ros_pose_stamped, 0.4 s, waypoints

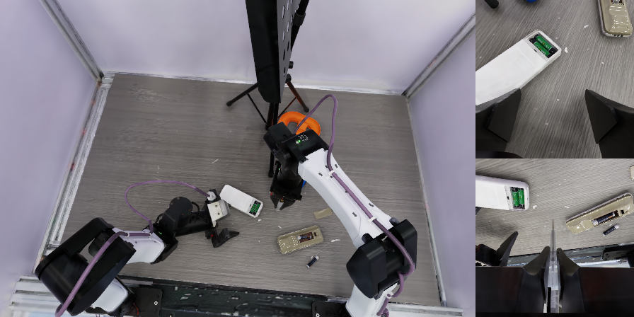R 270 -97 123, -7 1 -100, -24 -97 1, 10. L 238 31 28, 32 -88 -35, -93 -37 9, 85. Camera 61 6 892, 40 2 -92, 7 -100 1
right_pose: {position: {x: 0.2704, y: -0.0974, z: 0.1230}, orientation: {x: -0.992, y: 0.122, z: 0.036, w: 0.001}}
right_gripper: {position: 0.0100}
left_pose: {position: {x: 0.2380, y: 0.0313, z: 0.0281}, orientation: {x: 0.692, y: -0.442, z: 0.452, w: 0.350}}
left_gripper: {position: 0.0853}

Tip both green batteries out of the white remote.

right_pose: {position: {x: 0.2703, y: -0.0973, z: 0.1230}, orientation: {x: -0.992, y: 0.122, z: 0.036, w: 0.001}}
right_gripper: {position: 0.0000}
left_pose: {position: {x: 0.2473, y: 0.0213, z: 0.0572}, orientation: {x: 0.649, y: -0.447, z: 0.502, w: 0.357}}
left_gripper: {position: 0.0869}
